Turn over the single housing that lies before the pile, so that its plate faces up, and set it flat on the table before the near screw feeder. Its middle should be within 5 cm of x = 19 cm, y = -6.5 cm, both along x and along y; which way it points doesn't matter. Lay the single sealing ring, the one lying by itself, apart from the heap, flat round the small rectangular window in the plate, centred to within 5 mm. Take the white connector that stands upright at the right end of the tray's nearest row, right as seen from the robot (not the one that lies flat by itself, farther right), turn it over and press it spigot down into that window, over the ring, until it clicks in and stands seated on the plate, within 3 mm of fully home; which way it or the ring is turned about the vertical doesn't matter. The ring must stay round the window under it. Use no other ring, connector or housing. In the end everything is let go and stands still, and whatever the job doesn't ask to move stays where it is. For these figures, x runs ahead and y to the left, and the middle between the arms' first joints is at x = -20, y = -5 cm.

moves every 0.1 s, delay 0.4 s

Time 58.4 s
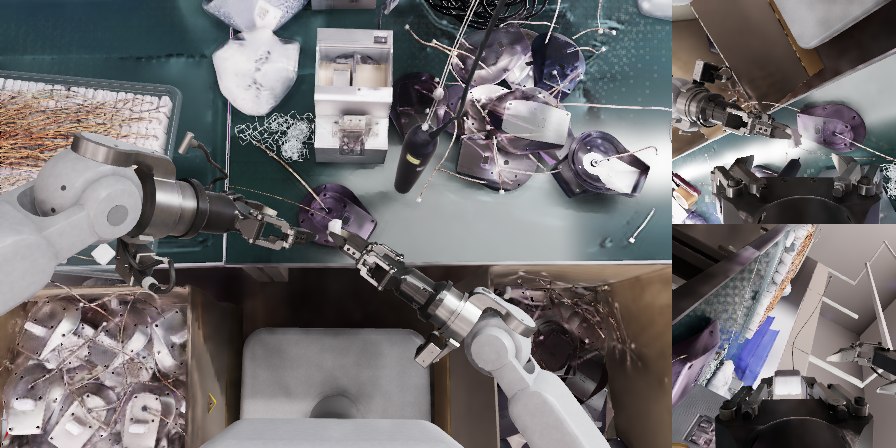C578 R496709292418500558478408469029e607702173 L487690289562578508430550551087e384589228

R499502499457500528490 L497500502
R498503497457499529490
R497502497458499529490
R497504497463498524490 Le517484499
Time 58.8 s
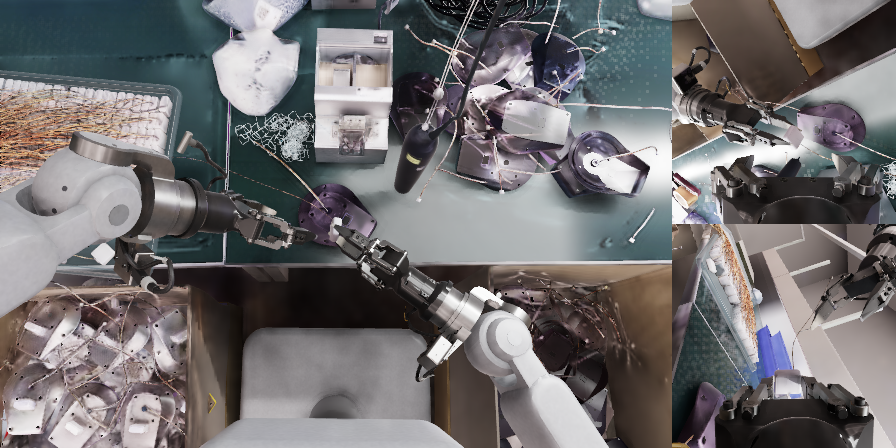C578 R496708292418499558523408532029e604704171 L486690290561578508430550551087e387585227

R497503496468498521490e492504495 Le520482499
R500504498481499509490e495502495 L498501500
R503504499493499499490
R508506499494498494490
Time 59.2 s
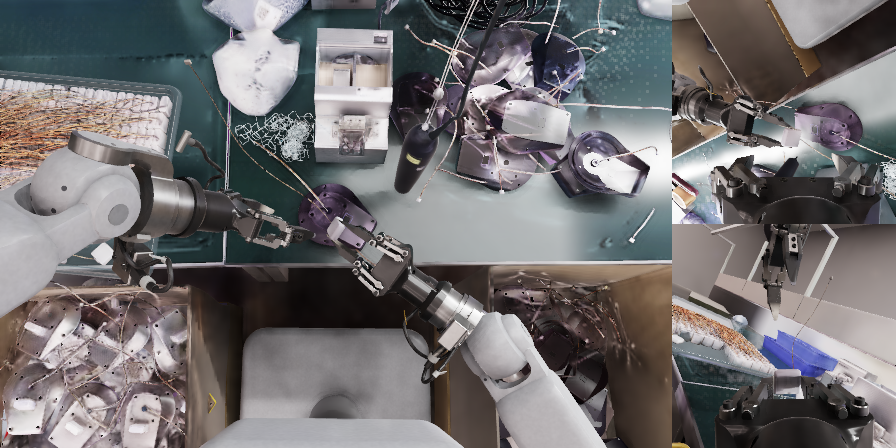C578 R497708293419499559555462575029e604704170 L486690290561578509430550551087e389584227

R511510500491498491490 Le516487500
R513510501489498490490 Le518485500
R514508502488498490490 L498501500
R514507502489498490490
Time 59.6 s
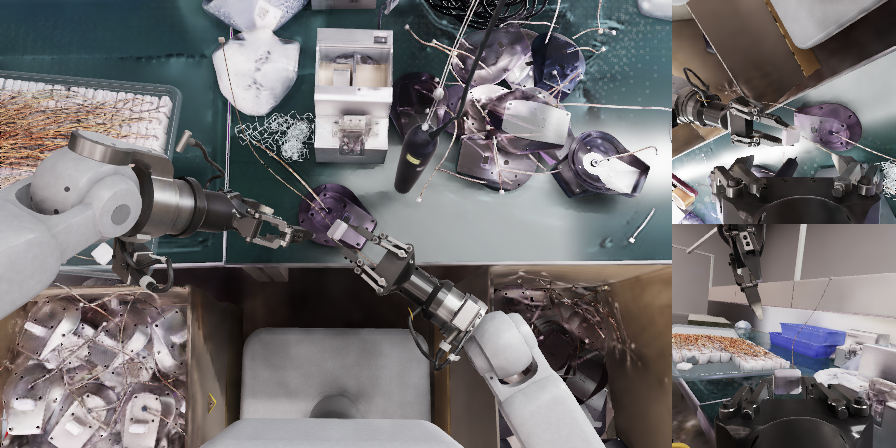C578 R498711294419505558557488581029e603704170 L486690290561579509429549551087e392580227

R511506501492498491490
R507504501494498493490 Le514490500
R505504500494499495490 Le516489500
R505503500495499495490
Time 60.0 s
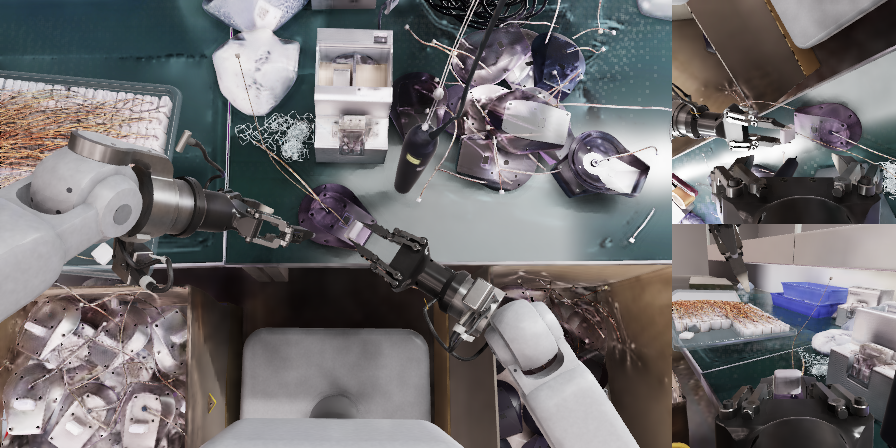C578 R505716295421527555555495583029e610700175 L486690290561579509429549551087e396577227

R504503499496498496490
R503502499497498497490e514488514
R504503499496499497490e515486515
R502503498497499497490 Le512492500
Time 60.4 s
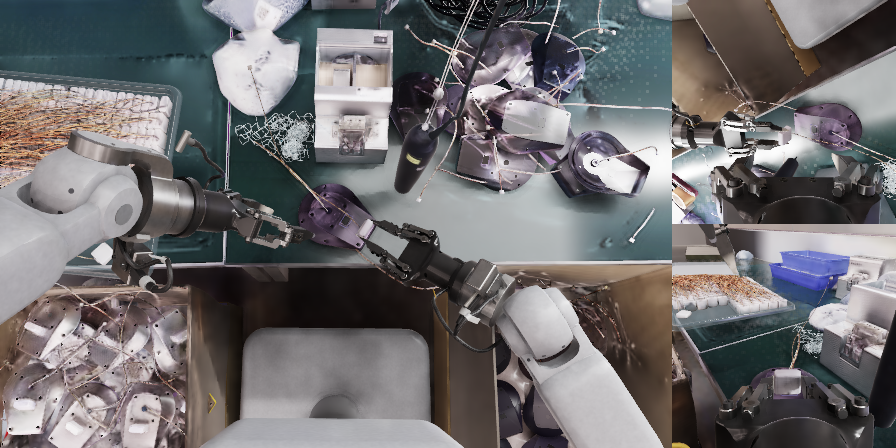C578 R509719296424540551555498584029e615697180 L486690290561579509429549551087e399575227

R501502499498499498490 Le513492500
R501503498496498498490
R501503498497498498490e514484515
R500502498e513484510
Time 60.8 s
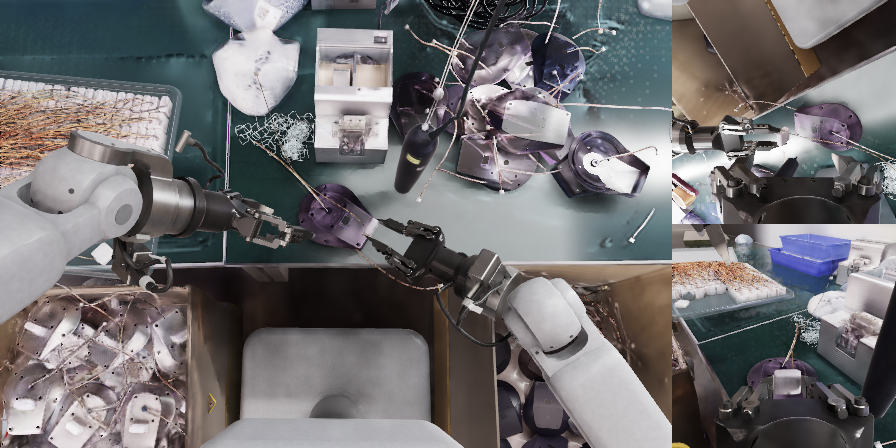C578 R511720297426546549554499584029e619694185 L486690290561579509429549551087e399574227

R499502497
R498501497
R499501497
R499501497
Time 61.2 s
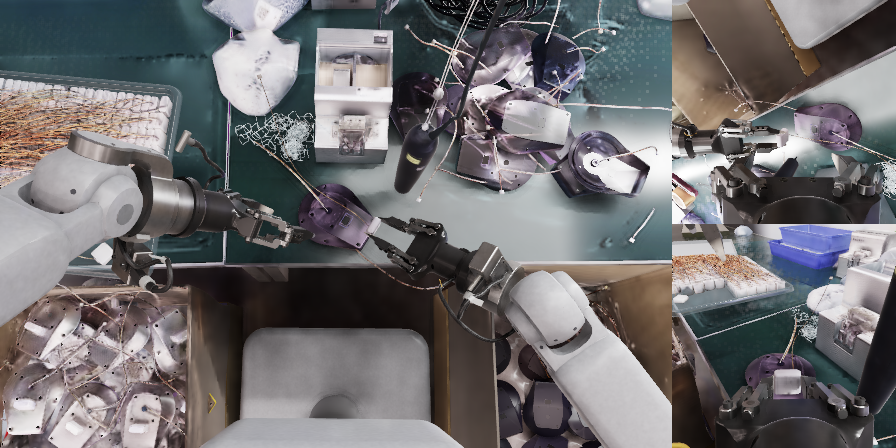C578 R512721297427549547554500584029e621691188 L486690290561579509429549551087e402573227

R499501498
R499501499
hold
hold
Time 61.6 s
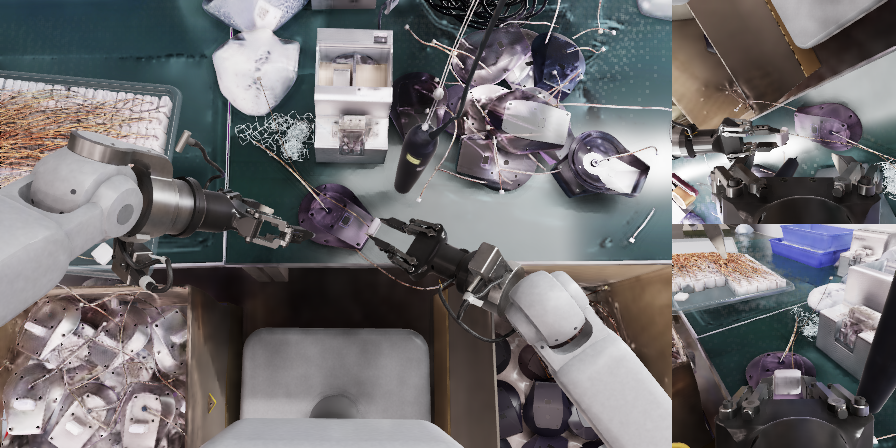C578 R512721297426549546553500585029e622690189 L486690290561579509429549551087e402573227

hold
R497500501
R494501503
R489502507
R485503509e500505522
R482503510e500504526
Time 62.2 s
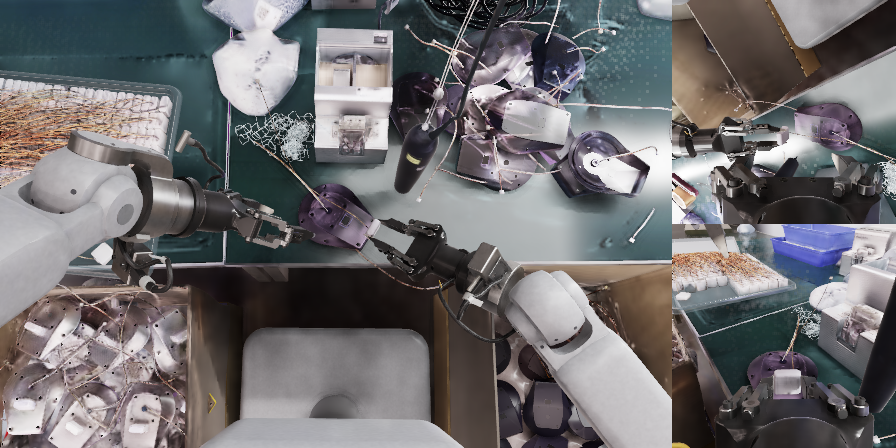C578 R511721296426549546553501585029e622690190 L486690290561579509429549551087e402573227

R483505509
R489503506
R493503505
R492506506e502497515
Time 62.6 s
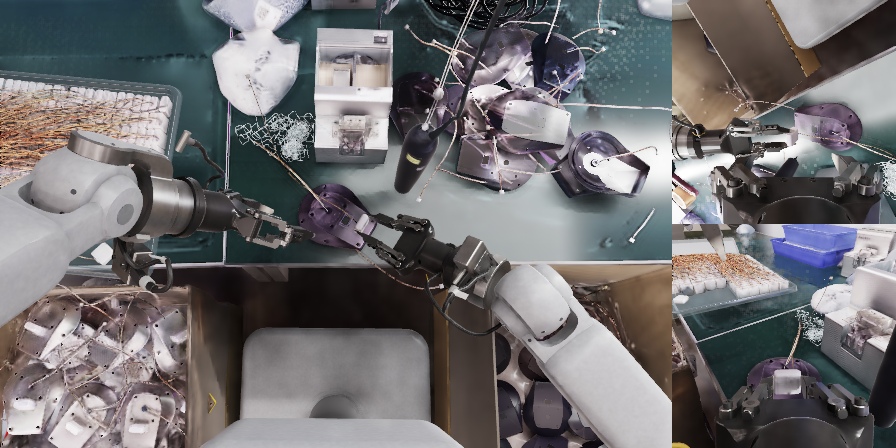C578 R506722299426549546553501585029e621693195 L486690290561579509429549551087e402573227

R494508504e506492514
R499509501
R500506500
R501506501
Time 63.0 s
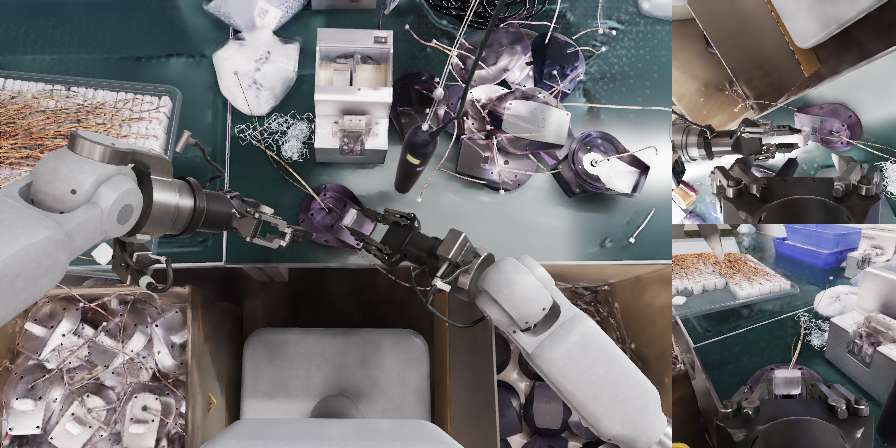C578 R502723302426549546553501585029e620696200 L486690290561579509429549551087e402573227

R501506501e507490507
R500507500e508488508
R501507500
R501507499
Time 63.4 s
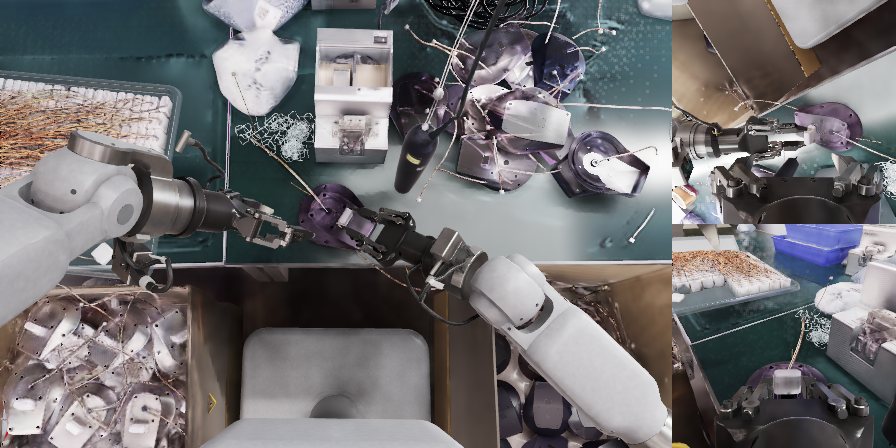C578 R501726302426549546553501585029e621694203 L486690290561579509429549551087e402573227

R501505500
R501505500e504493505
R501504500e504493505
R501504499
